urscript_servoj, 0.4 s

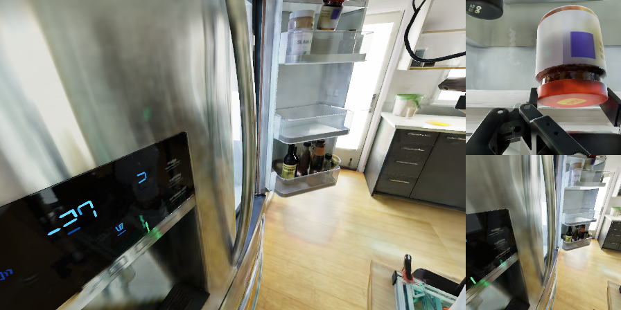R joints -18 -3 -20 -57 -1 121 -1, 484 -387 799, 71 -58 -41, 63 78 -1, 67. Camera 322 455 607, 52 -74 -43, -82 -57 -3
servoj([-0.3157, -0.0479, -0.3559, -1.0023, -0.0114, 2.1079, -0.0143])
rq_move(61)

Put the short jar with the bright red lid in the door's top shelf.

servoj([-0.3248, -0.0076, -0.3702, -0.9933, 0.0212, 1.9676, -0.0228])
rq_move(180)
